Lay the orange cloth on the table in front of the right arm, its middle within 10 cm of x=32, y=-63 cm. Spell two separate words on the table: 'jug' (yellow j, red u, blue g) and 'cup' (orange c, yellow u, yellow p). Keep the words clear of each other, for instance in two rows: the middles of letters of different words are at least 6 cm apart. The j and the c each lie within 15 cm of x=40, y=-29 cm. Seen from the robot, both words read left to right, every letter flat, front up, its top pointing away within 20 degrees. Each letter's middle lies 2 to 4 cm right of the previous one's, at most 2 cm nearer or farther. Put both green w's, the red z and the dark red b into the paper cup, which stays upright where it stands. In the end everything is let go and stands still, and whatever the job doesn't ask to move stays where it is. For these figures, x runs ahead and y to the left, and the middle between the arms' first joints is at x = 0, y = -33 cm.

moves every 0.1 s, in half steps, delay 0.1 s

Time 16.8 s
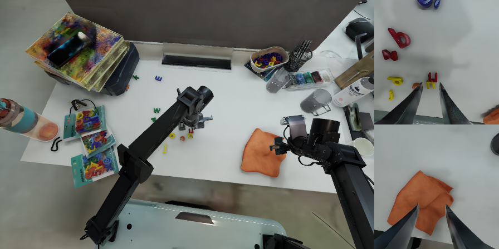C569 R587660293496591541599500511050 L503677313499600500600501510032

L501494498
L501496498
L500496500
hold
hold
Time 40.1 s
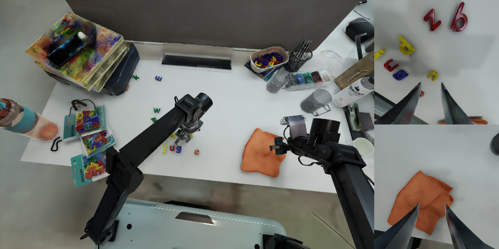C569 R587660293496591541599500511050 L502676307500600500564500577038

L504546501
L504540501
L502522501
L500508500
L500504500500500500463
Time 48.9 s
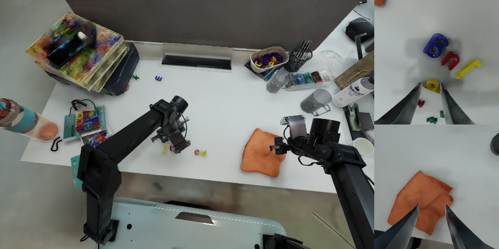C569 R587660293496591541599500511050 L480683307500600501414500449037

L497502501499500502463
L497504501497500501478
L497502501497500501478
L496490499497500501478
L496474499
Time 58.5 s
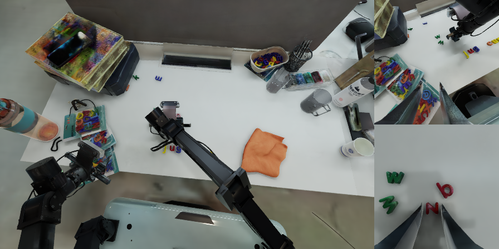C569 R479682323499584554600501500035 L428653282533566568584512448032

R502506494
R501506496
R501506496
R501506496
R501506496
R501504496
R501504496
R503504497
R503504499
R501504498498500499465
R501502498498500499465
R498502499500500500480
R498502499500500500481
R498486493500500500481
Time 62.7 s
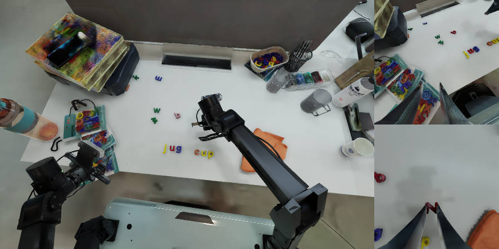C569 R527665318504589545598488513020 L428653282533566568584512448032

R632482486487478491490
R631482484485478490490
R629484483485478490490
R630486479484478492490
R629486477484476492490
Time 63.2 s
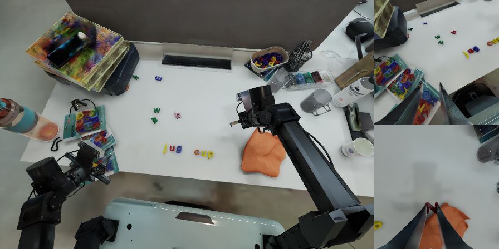C569 R565657316508592537594481527020 L428653282533566568584512448032

R630488475484476492490
R627490472485476494490
R625492469485476494490
R624494466484476496490
R623500464484476496490
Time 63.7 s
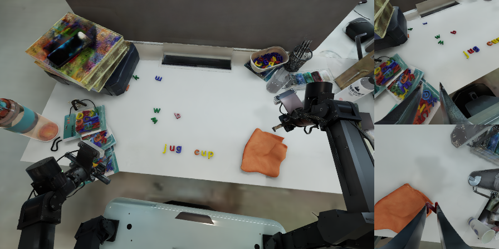C569 R596653311511595531589477539020 L428653282533566568584512448032

R623508457484476498490
R622508457484476498490
R620510454484476498490
R619514452484476498490
R618516449485476501490
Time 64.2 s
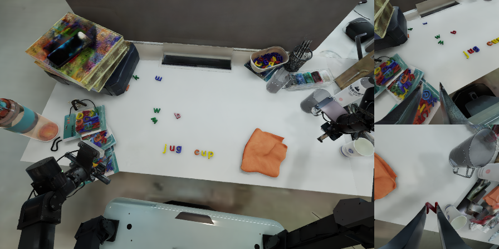C569 R630651301514596522582476552020 L428653282533566568584512448032

R616518448485476501490
R614518448485478501490
R612518449486478503490
R582516459488482504490
R551518468489484506490
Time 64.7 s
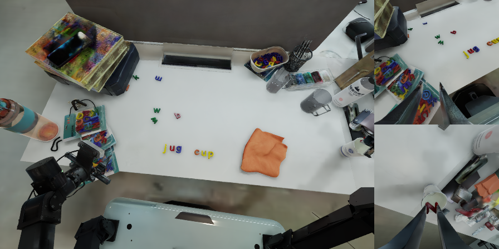C569 R662652289517597515573477564020 L428653282533566568584512448032

R515514489493488506490
R495516496497492507490
R489512500499496508490
R489510502500498506490
R488510504500498506490
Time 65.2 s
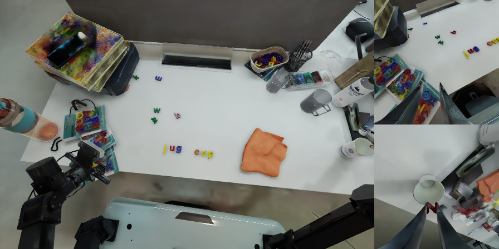C569 R668653286516598512570480569020 L428653282533566568584512448032

R490510505500498506490
R492504503
R494506500
R496506500
R497504501
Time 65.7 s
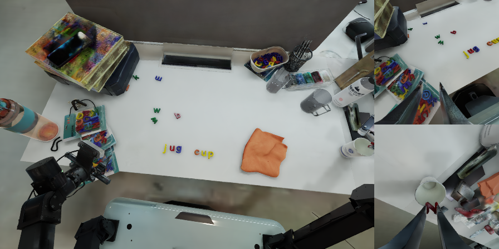C569 R667654286514598512570481569020 L428653282533566568584512448032

hold
hold
R500514504499500502490
R502528507497500503490
R503556508493500508490
R504576506489500511490
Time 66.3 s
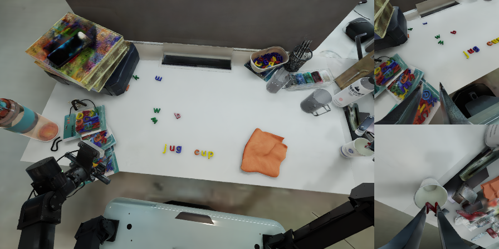C569 R666659287511599510570485570020 L428653282533566568584512448032

R503566503492500510490
R501546503493500506490
R503518503499500502514
R502506501499500502506
hold
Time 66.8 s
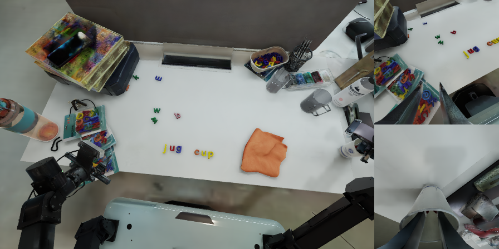C569 R667670288505600505571493570025 L428653282533566568584512448032

hold
hold
hold
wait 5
R500480500504500495500
R500458500507500492500
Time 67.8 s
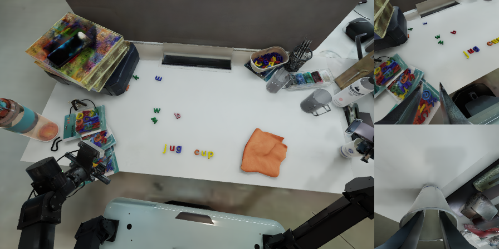C569 R666670288505600505571493570026 L428653282533566568584512448032

R487414506515500484500
R473386509521502480500
R427414521518502488500
R392458531513504499500
R370490538510504508500
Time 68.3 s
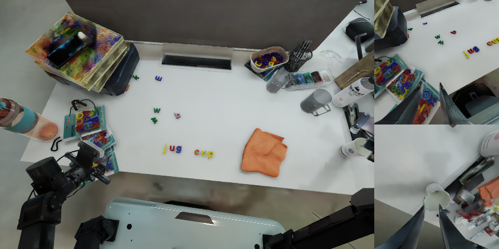C569 R656653289513598514570481569026 L428653282533566568584512448032

R370494538510506508500
R370494538510506508500
R370494536510506508500
R370496536510508508500
R369496535509508510500
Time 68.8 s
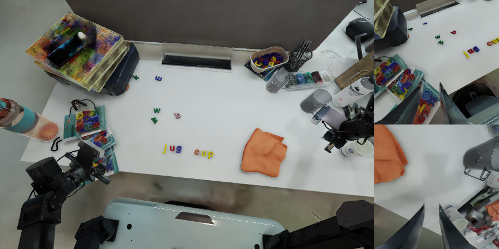C569 R623652297505598518571483568026 L428653282533566568584512448032

R369496535509508510500
R369496535508508512500
R369498535508508512504
R369504535508508512500
R367512534508508512500
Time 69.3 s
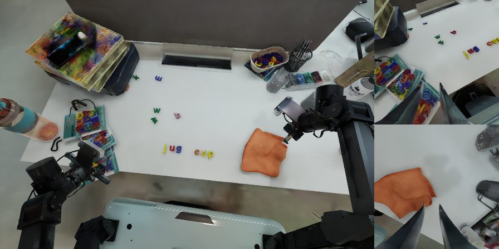C569 R586653305497597523574487566029 L428653282533566568584512448032

R369518535508508512500
R370522536508508512500
R370528538508508512500
R370528538508508512500
R370526538508508512500
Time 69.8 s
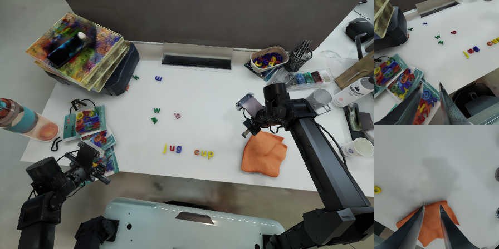C569 R557659311489596526576491564029 L428653282533566568584512448032

R371524540508508512500
R371524540508508512500
R373524541508508512505
R373522541508510512505
R371522540508510512500
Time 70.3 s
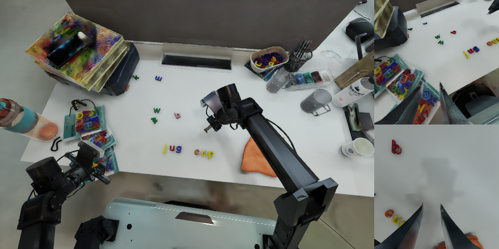C569 R524666319481594530578496562032 L428653282533566568584512448032

R369522540508508512500
R374524537509506510500
R381526536507506509500
R416524528505506504500
R450522517502506501500
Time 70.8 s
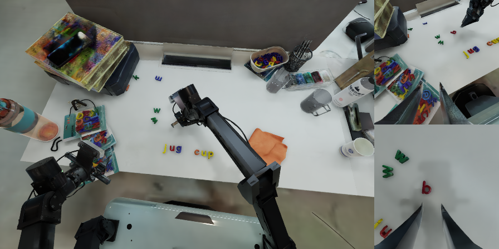C569 R493673326473590534579501561033 L428653282533566568584512448032

R483510511
R501500509
R503494508
R503494510
R503494510
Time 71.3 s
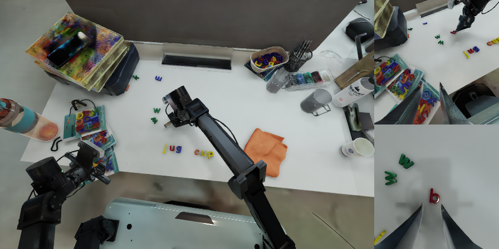C569 R488676327474591534580501560033 L428653282533566568584512448032

R503494510
R502498507
R500498504
hold
hold
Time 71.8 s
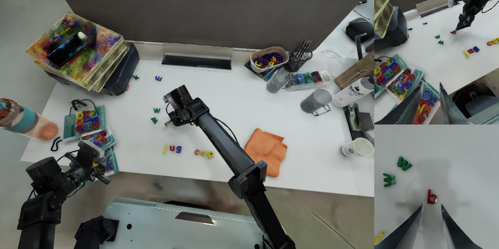C569 R489675328474590535581500559033 L428653282533566568584512448032

hold
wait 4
R496518505
R490538509
R492548510
R493546506
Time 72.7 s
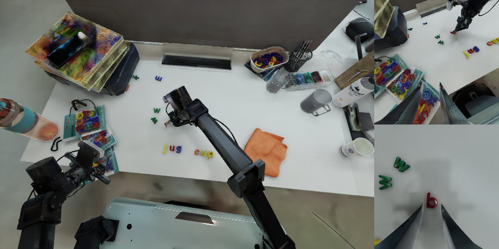C569 R488679329474590536581500559033 L428653282533566568584512448032

R494522504
R497510501
R499510497498502499466
R501508496498502499466
R502508494498500499479
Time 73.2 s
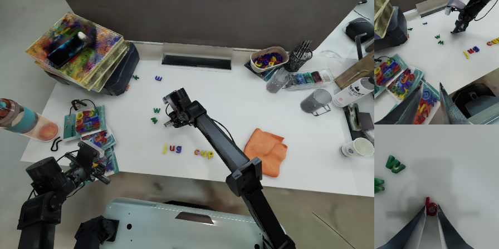C569 R487682331473589537581500558021 L428653282533566568584512448032

R500508494498500499479
R504492491497500497479
R507476488
R508462486
R507452488
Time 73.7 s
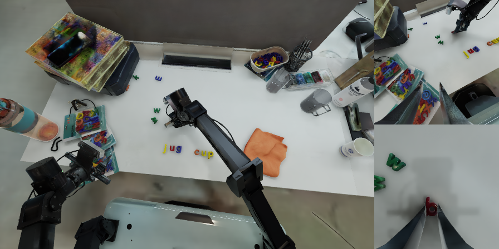C569 R488680329475590535582500558021 L428653282533566568584512448032

R500460494
R499476497
R499492497
R499492497
R498492499
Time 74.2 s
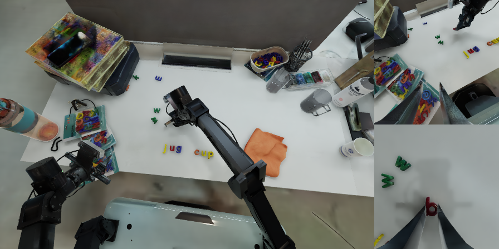C569 R489676328475590535582500558021 L428653282533566568584512448032

R498492499
R498492499
R498494499
R500496500
hold
hold
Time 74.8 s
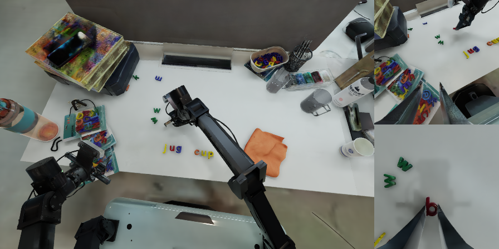C569 R488675328475590536581500558021 L428653282533566568584512448032

hold
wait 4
R524494499
R551488496499498497490
R588476495500498496490
R614474493498496493490
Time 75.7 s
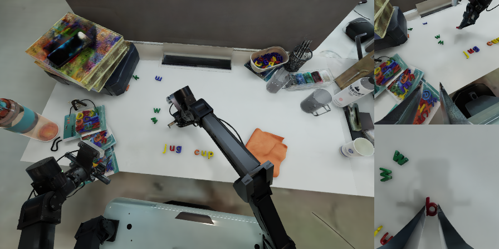C569 R495674326476591534582499558021 L428653282533566568584512448032

R627474489497496490490
R625474486497494490490
R627476482495494490490
R626476480495492492490
R628476479493492491490
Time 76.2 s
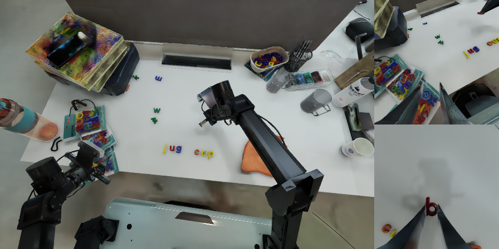C569 R530666324484593533581493558021 L428653282533566568584512448032

R627478476491492490490
R630480475491492490490
R628480474491492490490
R627482472491492490490
R625484469490492492490
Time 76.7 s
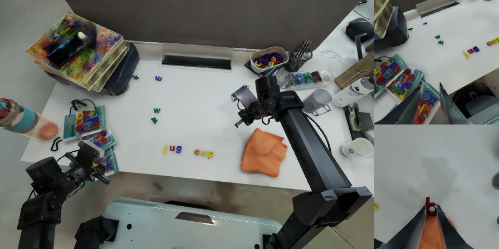C569 R559659320491595529580489560021 L428653282533566568584512448032

R626486467490492492490
R626486467490492492490
R624486466492490493490
R623488464492490493490
R623492459492492493490
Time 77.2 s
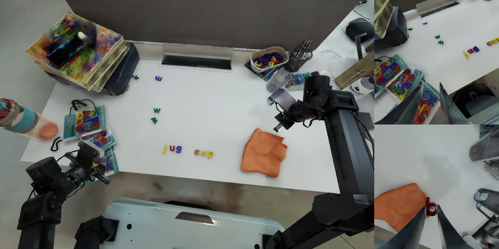C569 R592655314498597525577486562021 L428653282533566568584512448032

R623496459490492492490
R623504457490492492490
R624508456490492492490
R624508451490492492490
R624510451488492493490
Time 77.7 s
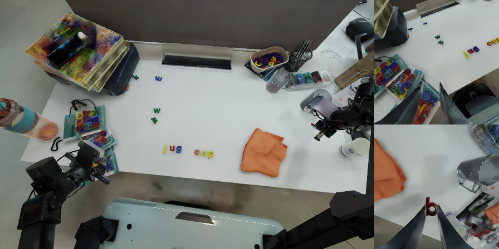C569 R624652304506597522575482564021 L428653282533566568584512448032

R623514449488492493490
R620518445488492493490
R617516446490492494490
R616516448490492494490
R587516458490494498490
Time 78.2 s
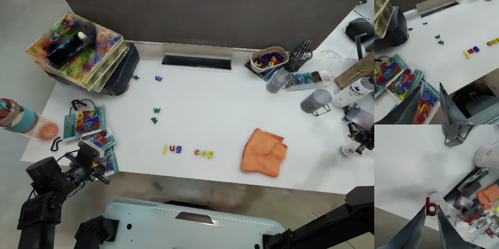C569 R659653292514598517571478567021 L428653282533566568584512448032

R558516467491494501490
R522514483494494504490
R500512494496496505490
R493510497496498505490
R492512499
